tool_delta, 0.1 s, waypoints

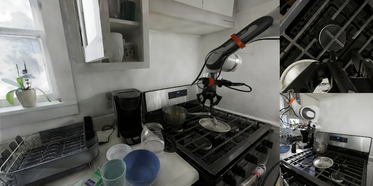R 402 269 652, -14 97 -18, -93 -7 35, 36. Camera 481, -1 23 97, 100 4 0

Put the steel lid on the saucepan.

R416458494505493495501
